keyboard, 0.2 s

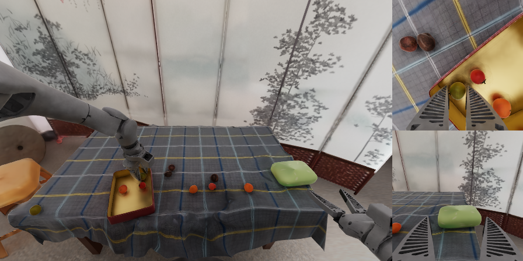R 512 541 367, -1 26 97, 100 0 2, 119. L -262 646 525, -2 99 15, -41 13 -90, 40. Base. Camera 675, 1 57 82, 100 -2 0

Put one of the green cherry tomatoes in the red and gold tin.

L> w1 z10
